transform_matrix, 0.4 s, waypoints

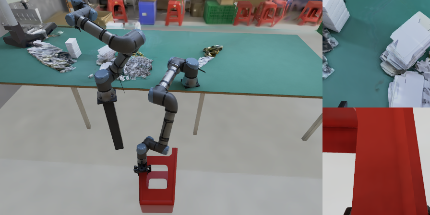R -544 194 281, -19 5 -98, 21 98 1, 75. L 376 449 1165, 48 1 -87, 0 -100 -2, 87. Camera -1353 254 1838, 70 -18 -69, -25 -97 0
right matrix: -0.959 0.212 -0.190 -0.544 0.206 0.977 0.050 0.194 0.197 0.009 -0.980 0.281; gripper: 0.075
left matrix: 0.875 0.001 0.484 0.376 -0.007 -1.000 0.014 0.449 0.484 -0.016 -0.875 1.165; gripper: 0.087

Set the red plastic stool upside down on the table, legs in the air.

right matrix: -0.959 0.210 -0.190 -0.544 0.204 0.978 0.050 0.195 0.197 0.009 -0.980 0.282; gripper: 0.031
